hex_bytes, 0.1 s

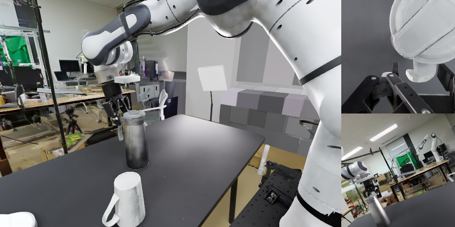R -201 238 651, 26 96 -9, -30 -1 -95, 60. Camera 430, 0 30 95, 100 0 0

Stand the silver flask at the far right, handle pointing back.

80180080B800800800523
